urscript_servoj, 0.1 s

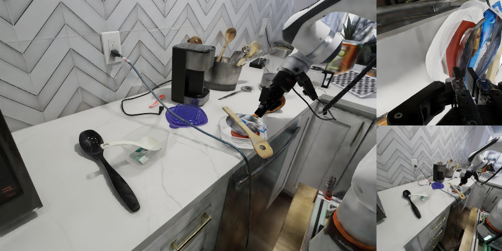R joints -17 -9 -34 -135 32 106 -44, 354 -222 88, 25 58 -77, 28 72 63, 12. Camera 157 520 462, 48 -70 -53, -80 -59 5
servoj([-0.2955, -0.1569, -0.5863, -2.3647, 0.5571, 1.8470, -0.7628])
rq_move(219)

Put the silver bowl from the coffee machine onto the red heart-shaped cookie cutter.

servoj([-0.3356, -0.2124, -0.6086, -2.2760, 0.4673, 1.7006, -0.7151])
